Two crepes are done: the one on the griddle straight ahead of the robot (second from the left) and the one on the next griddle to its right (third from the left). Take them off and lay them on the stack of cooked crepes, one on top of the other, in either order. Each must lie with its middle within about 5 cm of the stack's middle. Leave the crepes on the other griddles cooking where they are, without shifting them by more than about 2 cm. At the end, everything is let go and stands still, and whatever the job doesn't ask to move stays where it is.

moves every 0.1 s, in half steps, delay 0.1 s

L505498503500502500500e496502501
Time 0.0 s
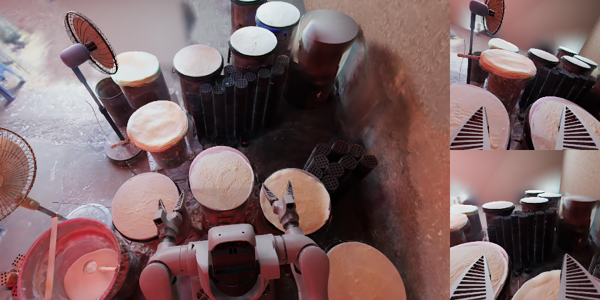C560 R552790368489533594599501511119e549743205 L426794356492538592593470521119e453742196

L521494512502508502500e486508501
L544486524505516505500e468518502
L566482532508526509500e450526506
L589474537513534512500e435534511
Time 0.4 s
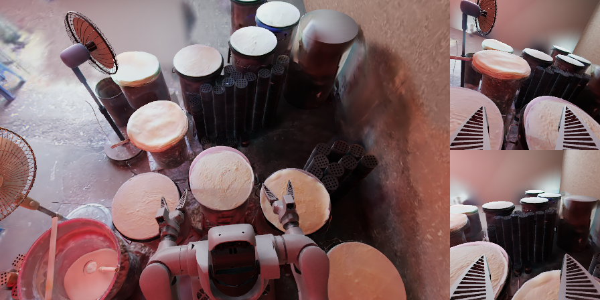C560 R552790368489533594599501511119e549743205 L431793358498536593595472513119e449744197

L604470538515540515500e422540518
L622470537516546517500e410544528
L632472529516552521500e398548541
L640474517518556527500e388544553
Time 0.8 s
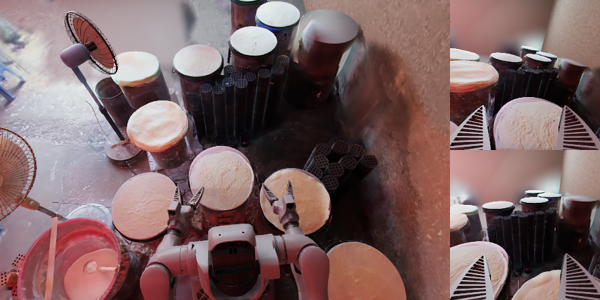C560 R552790368489533594599501511119e549743205 L452788365522528594597483483119e433751201

L642482504518558531500e382540564
L637494491519562535500e379532579
L626510479520562539500e378522592
L610526470519562543500e380510602
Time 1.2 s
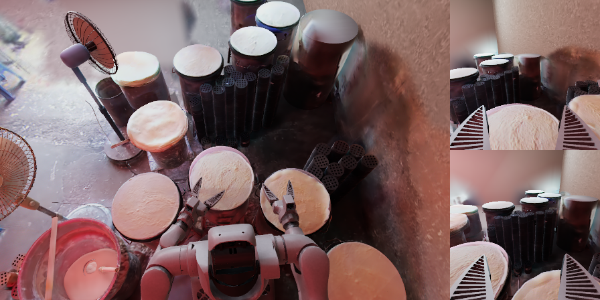C560 R552790368489533594599501511119e549743205 L479786365552526581583508444119e411758214

L590542460518562549500e385496611
L563558459519560553500e393480617
L537570460517556556500e402464620
L506578468518552558500e413448617
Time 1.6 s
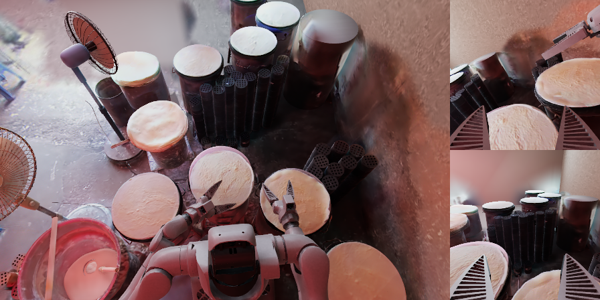C560 R552790368489533594599501511119e549743205 L495796357571539558545539419119e389756235

L475584476516548560500e425436615
L449582488516544560500e438424608
L427576500514540560500e451418600
L411568512514534558500e465416591
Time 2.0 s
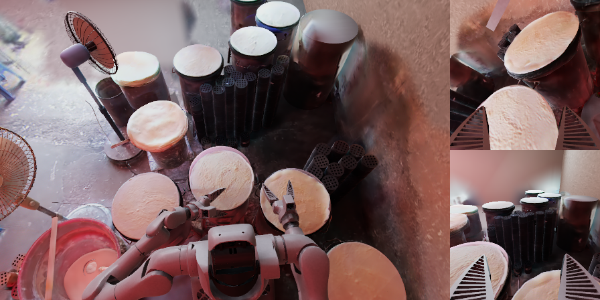C560 R552790368489533594599501511119e549743205 L491810353568560543503555417119e376746255

L399552524513528556500e475414578
L395542527511524553500e485416566
L397526535511520547500e491422555
L405516535510516541500e496432542
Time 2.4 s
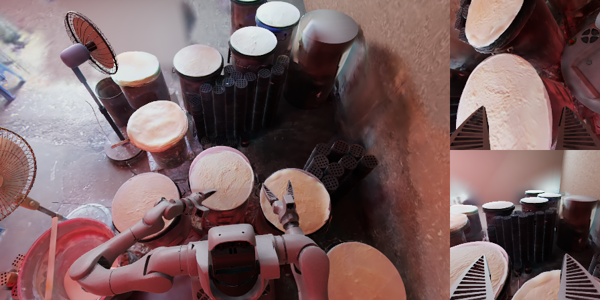C560 R552790368489533594599501511119e549743205 L472822356548580536464555425119e370730271

L420508530507512533500e500444533
L440502524505508524500e502458522
L461498518505506515500e502472512
L481500508502502508500e501486504
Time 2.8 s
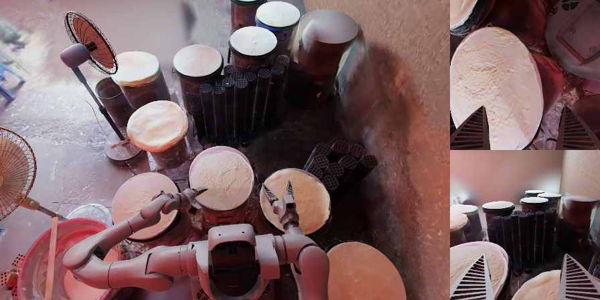C560 R552790368489533594599501511119e549743205 L457824362532587537446549431119e370719277

L494502499
L497496505
hold
hold
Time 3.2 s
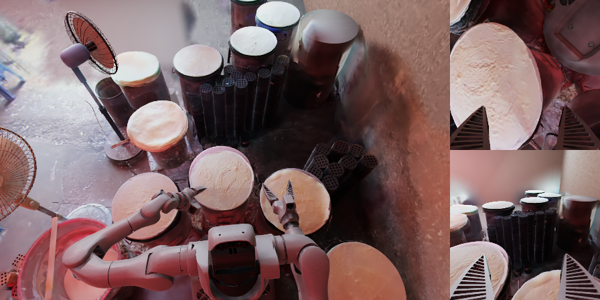C560 R552790368489533594599501511119e549743205 L455824363530588537444548432119e370718278

hold
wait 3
L502518498500500500460
L504538497500500500460
L504538511504500499460
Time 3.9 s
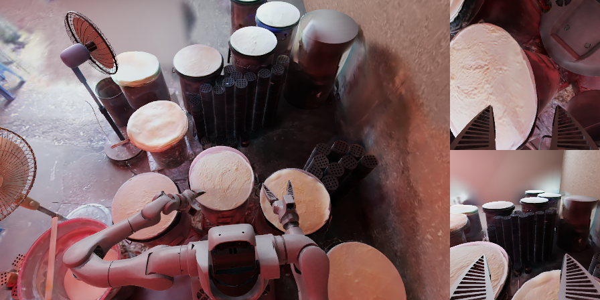C560 R552790368489533594599501511119e549743205 L454828361529589536444546431087e370720278

L507538513504500497460e505582476
L507524507502500498462e507572472
L511528496499500496485
L506530499
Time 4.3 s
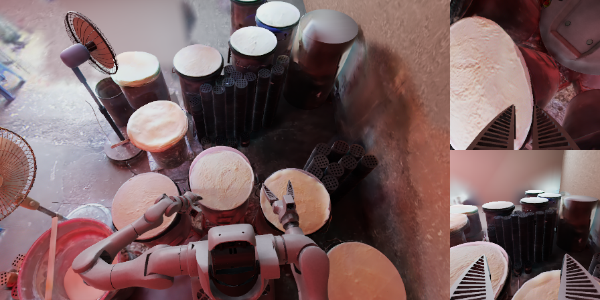C560 R552790368489533594599501511119e549743205 L454835362529588537443547432027e371732275

L506528499e510550480
L505516505e512550477
L507518496
L504516499
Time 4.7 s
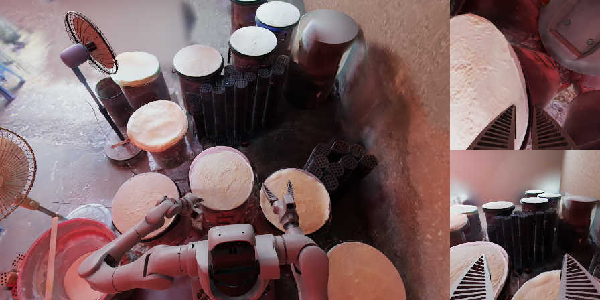C560 R552790368489533594599501511119e549743205 L454840362529588537443547432026e372739273

L504514499
L504508501e508524488
L502506502e507524486
L503510495
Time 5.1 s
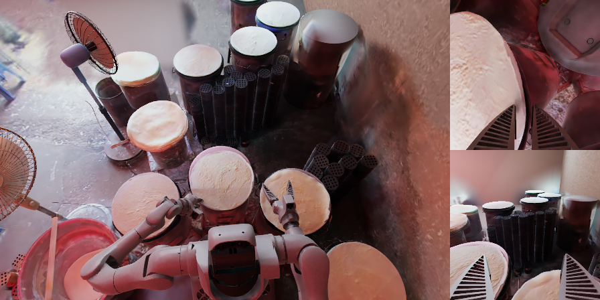C560 R552790368489533594599501511119e549743205 L454842362529588537443547432026e373742271

L502506498
L500506500
L500508500
L500506500
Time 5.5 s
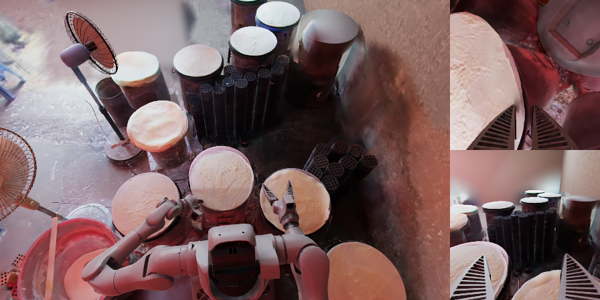C560 R552790368489533594599501511119e549743205 L454843361529588537443547432026e373743270

L500506500e505514493
L500504500e505514493
L502504500
L500504500
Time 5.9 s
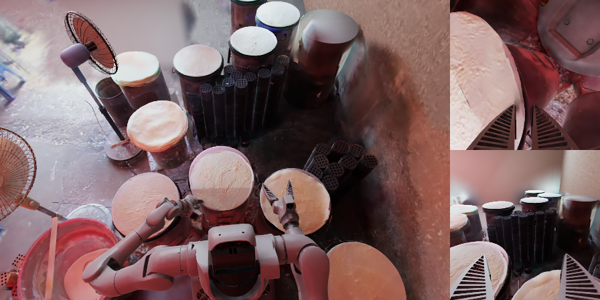C560 R552790368489533594599501511119e549743205 L454843361530588537443547433026e373744270

hold
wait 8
L500504500500498500495
L500504500500498500495
L500504498498498500490
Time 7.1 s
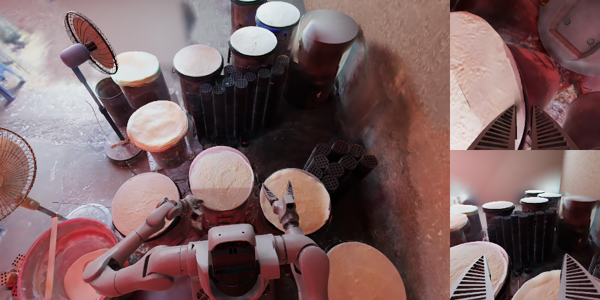C560 R552790368489533594599501511119e549743205 L454843362530588537444548433023e374744269

L499506496498500500490
L497506496498500500491
L499506496498500498494
L499504496498500498494
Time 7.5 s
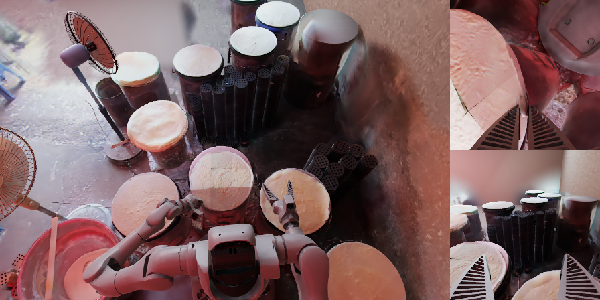C560 R552790368489533594599501511119e549743205 L454843362529588537444547432012e374745269

L500504498500500500495
L500502498500500500495
L502502498500500500495
L502500500500500500495
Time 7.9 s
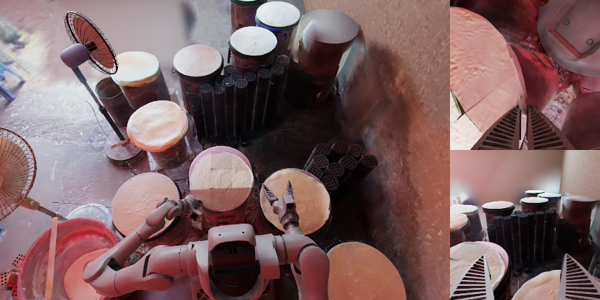C560 R552790368489533594599501511119e549743205 L454844361529588537444547432010e374745269

L502500500500500500505
hold
hold
hold
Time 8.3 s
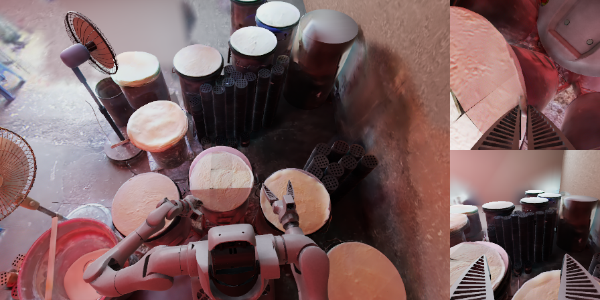C560 R552790368489533594599501511119e549743205 L454844361529588537444547432010e374745269

hold
hold
hold
hold
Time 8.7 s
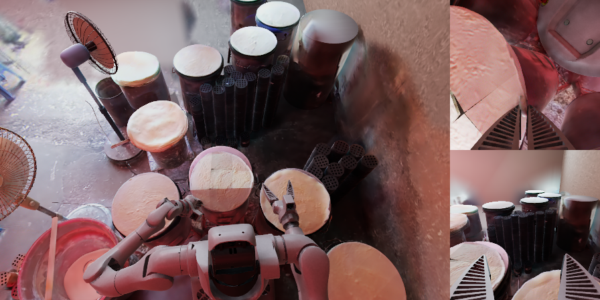C560 R552790368489533594599501511119e549743205 L454844361529588537444547432010e374744269

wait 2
L501480504505500495490
L503462505509500492491
L506448499512500489491
L510436500516502487491
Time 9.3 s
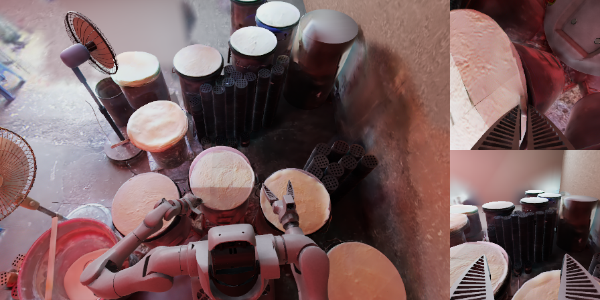C560 R552790368489533594599501511119e549743205 L454837364533585542447553434009e373742266

L523440502513504485491e502492451
L535442509513502485491e506510460
L544434534515500485491
L544434546516500487491
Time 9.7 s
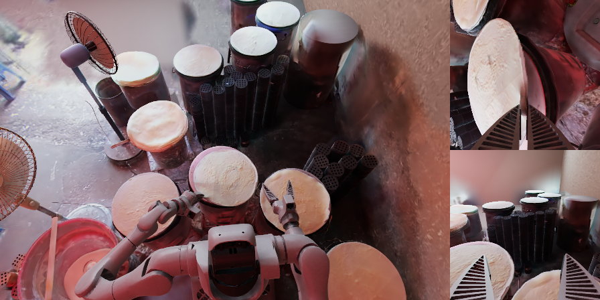C560 R552790368489533594599501511119e549743205 L459824367541576551452565441009e373739259

L539426562518500486491
L536422566518500486491
L519414564518498486491
L504406562520498486491
